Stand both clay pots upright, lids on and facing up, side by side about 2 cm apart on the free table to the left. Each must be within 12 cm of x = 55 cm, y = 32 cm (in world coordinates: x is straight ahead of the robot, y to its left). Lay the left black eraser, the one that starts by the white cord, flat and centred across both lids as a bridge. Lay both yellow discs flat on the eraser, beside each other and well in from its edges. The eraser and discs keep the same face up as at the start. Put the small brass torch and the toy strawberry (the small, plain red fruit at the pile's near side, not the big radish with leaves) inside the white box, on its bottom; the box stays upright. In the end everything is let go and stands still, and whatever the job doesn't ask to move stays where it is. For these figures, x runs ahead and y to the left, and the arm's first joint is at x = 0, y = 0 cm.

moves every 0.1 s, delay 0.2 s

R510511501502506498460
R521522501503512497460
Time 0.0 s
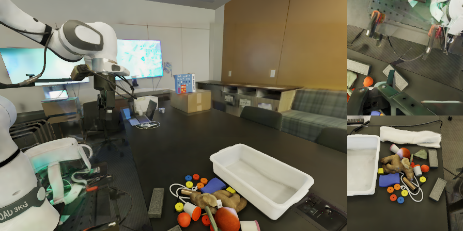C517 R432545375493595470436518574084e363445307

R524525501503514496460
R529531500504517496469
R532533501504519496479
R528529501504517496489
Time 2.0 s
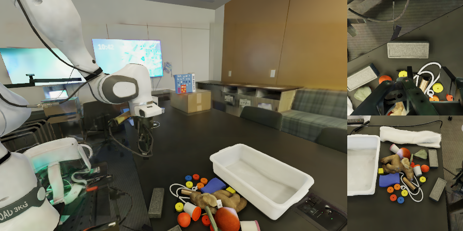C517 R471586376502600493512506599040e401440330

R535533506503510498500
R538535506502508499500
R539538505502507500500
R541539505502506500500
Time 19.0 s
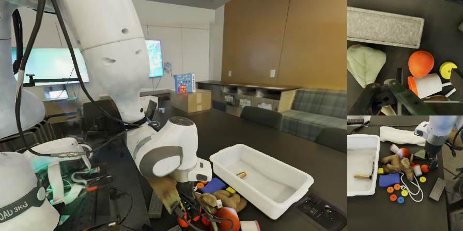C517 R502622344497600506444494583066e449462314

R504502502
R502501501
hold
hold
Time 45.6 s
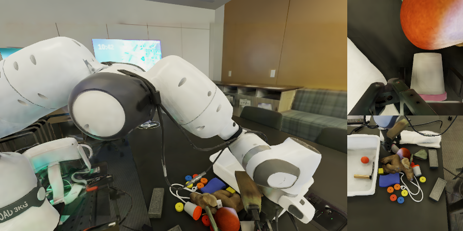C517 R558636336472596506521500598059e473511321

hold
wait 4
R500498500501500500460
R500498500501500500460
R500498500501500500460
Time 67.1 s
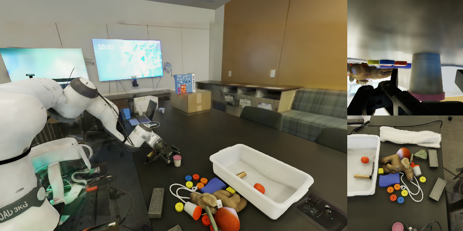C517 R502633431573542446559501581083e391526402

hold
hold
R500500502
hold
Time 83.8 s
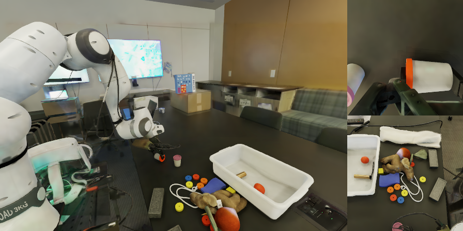C517 R471635446521597508420512559056e420482387

R504504503
R504502501
R502502499
R501502498
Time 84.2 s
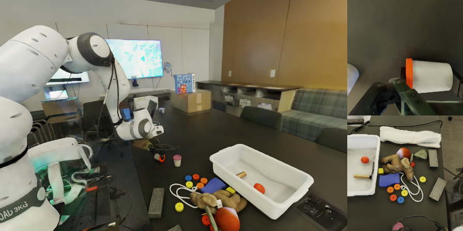C517 R471636448522597509421513560056e419484389

R500502497
R500502497
R500502497
R499502497
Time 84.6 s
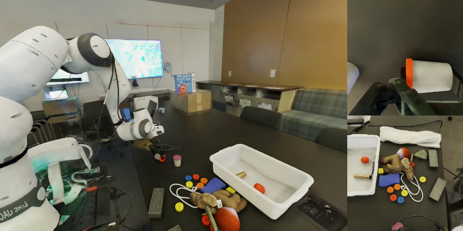C517 R471636448523597510421513559056e419484389

R499502497
R499502497
R499502497
R499502497500499500518
R499502497500499500518
R499502497500499500518
R499500499500500500512
R499495502
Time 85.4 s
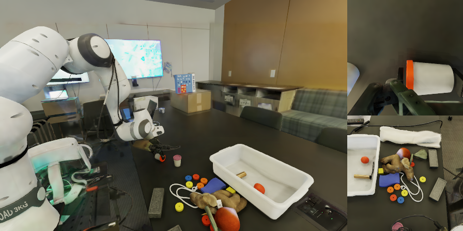C517 R471638447522597509420513559072e419484389

R500492504
R500491504
R500492503
R499493501
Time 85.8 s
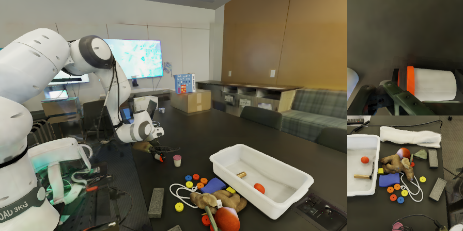C517 R471638447523597509420513559074e419485389

R499495499
R498498498
R498500496
R494485491
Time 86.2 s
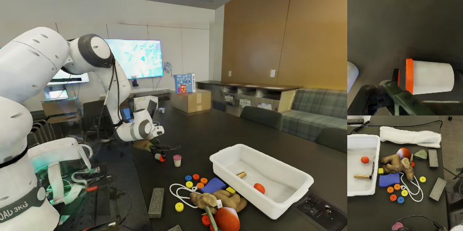C517 R472637448523597511420512559074e419484389

R491470488
R492461487499503502500
R493458487499506503500
R495467489500513506500
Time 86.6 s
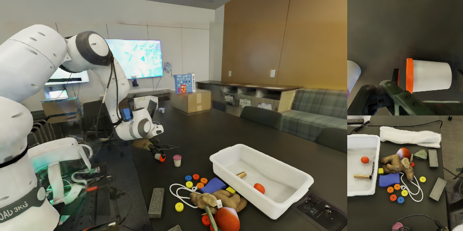C517 R471632447523597510420513559074e418480387

R497479491500519509500
R497489494501523511486
R498495497501525512486
R501497499502526512488
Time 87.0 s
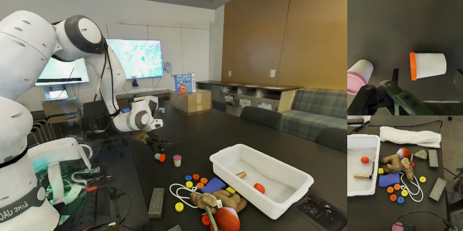C517 R470623444518598507429509570072e417473382

R503497502502526511500
R504496504502526511500
R504495506502526512500
R504495506502526512500
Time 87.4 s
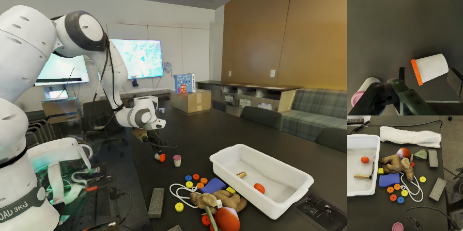C517 R469622442509599504448501585060e421471379

R505494506502527512500
R506494506502527512500
R506494506502527512500
R506494506502527511500
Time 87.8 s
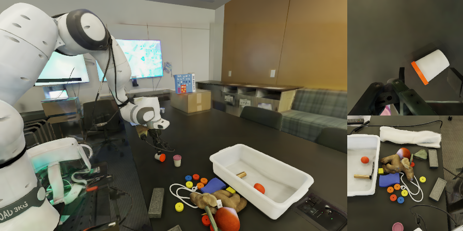C517 R470621442499600504471496595060e424470377

R506494506501526511500
R505494506501526512500
R505494507502527512500
R506494506502527512500
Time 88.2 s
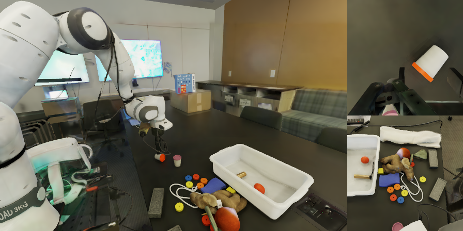C517 R471619442492599506492493599060e427470375

R507494506502527512500
R508494505501527512500
R508494506501527512500
R507495506502527512500
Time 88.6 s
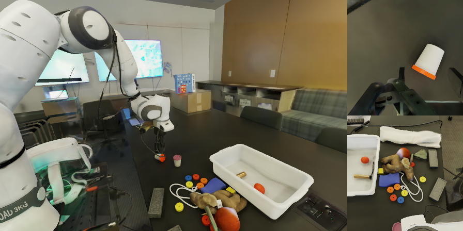C517 R471618442482598511521493597060e430470373

R507496506502527512500
R507502506501524510500
R508506506501519508500
R508509507501515507500
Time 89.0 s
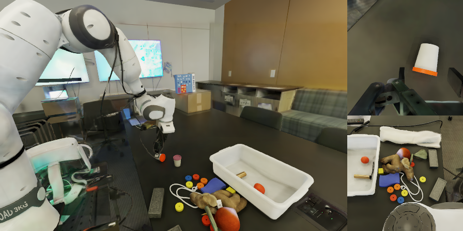C517 R472617442476595518545495589060e432470371

R507512507501513506500
R508513507501511505500
R507515508501508504500
R507515509501506503500
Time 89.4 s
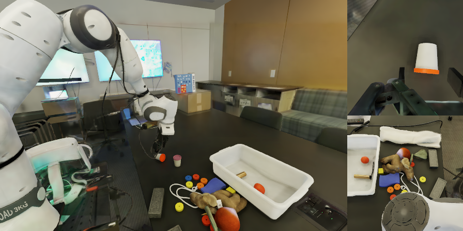C517 R472618442473594521554497584060e434471371

R507513509501505502500
R507510509501505502500
R508508508501505501500
R509507508501504501500
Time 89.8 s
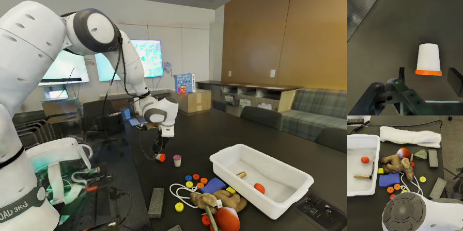C517 R472620442472594521556498583060e435472371

R509507507501504501500
R509507507501504501500
R508507506500504501500
R506505504
